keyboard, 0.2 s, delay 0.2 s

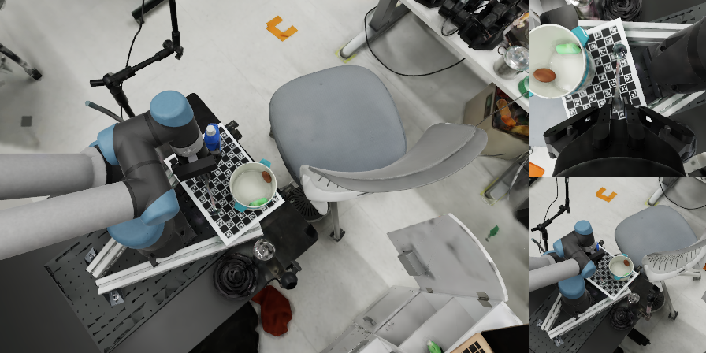R -166 927 256, 7 97 -21, -93 -1 -36, 18. Camera 1160, 0 97 26, 100 0 0

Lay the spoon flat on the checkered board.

> a1 f4 s1 x18
